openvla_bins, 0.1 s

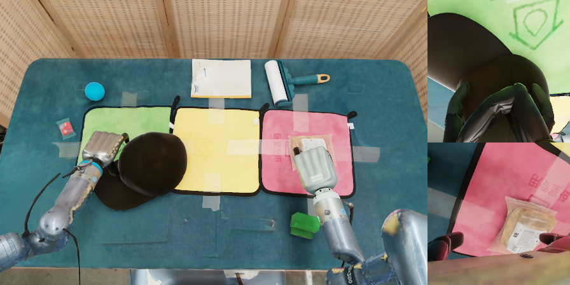R 259 69 766, 14 17 97, -38 -90 22, 86, tips -17 83 130, -25 153 137, -35 86 99, -47 84 79, -64 80 73. L -272 44 835, 43 41 80, 17 -91 37, 88, tips 35 79 127, 49 153 130, 46 83 83, 57 81 65, 70 83 52. Camera 851, -1 -38 -93

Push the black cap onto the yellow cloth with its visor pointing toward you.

128 135 125 125 123 116 253 128 128 128 128 128 128 128 128 128 128 128 128 128 128 128 139 131 127 127 134 115 255 128 128 128 128 128 128 128 128 128 128 128 128 128 128 128
